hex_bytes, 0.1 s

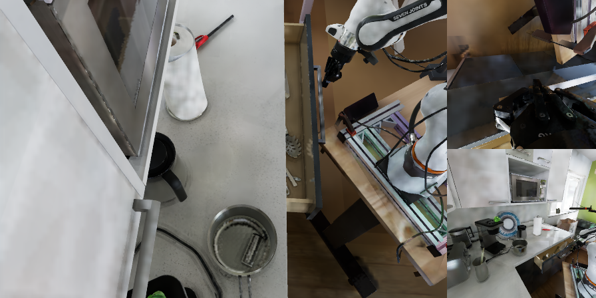R 367 1028 770, -27 91 -31, -5 -33 -94, 1. Camera 948, -1 90 44, 100 1 0

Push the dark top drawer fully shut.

7327FE83D7FC8097FDFEF
